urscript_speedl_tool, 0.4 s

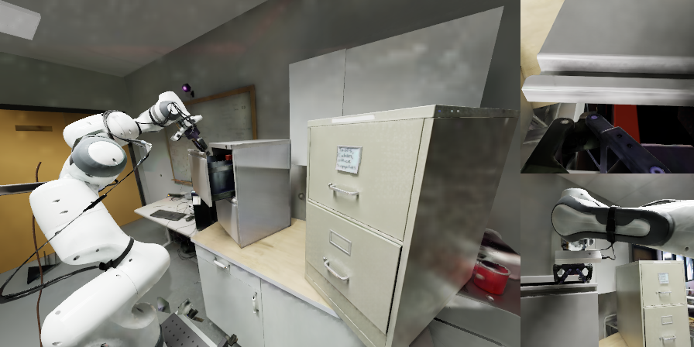R -311 100 954, 39 89 24, -55 2 83, 71. Camera 730, -1 23 97, 100 5 0

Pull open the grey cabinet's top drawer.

speedl(in_tool([0.038, 0.001, -0.023, 0.00, -0.01, 0.00]), a=5)
rq_move(47)
